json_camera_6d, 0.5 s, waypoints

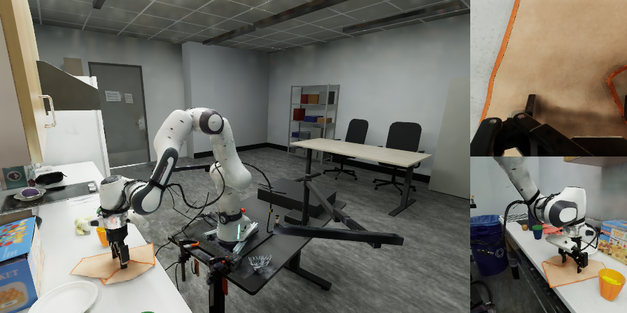R -447 414 926, -3 97 23, 70 18 -70, 88. Camera 622, 0 -97 -23
{"arm": {"position": [-0.447, 0.414, 0.926], "rotation": [0.717, -0.139, 0.683, 0.696, 0.179, -0.695], "gripper": 0.088}}

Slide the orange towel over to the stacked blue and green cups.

{"arm": {"position": [-0.368, 0.437, 0.874], "rotation": [0.865, -0.113, 0.489, 0.502, 0.199, -0.842], "gripper": 0.087}}
